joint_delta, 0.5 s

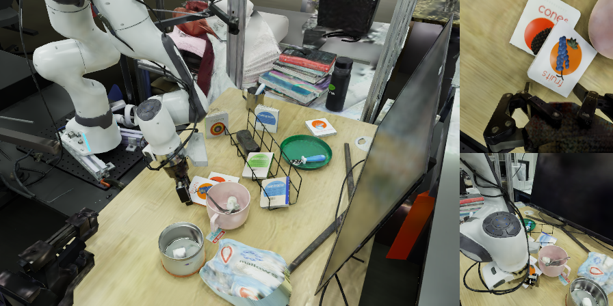R joints -28 18 23 -151 56 176 80, 420 -67 1, 19 15 -97, 61 -79 0, 89. Camera 901 -693 832, -36 67 -65, 88 47 0

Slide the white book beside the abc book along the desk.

R525483493493488496533500
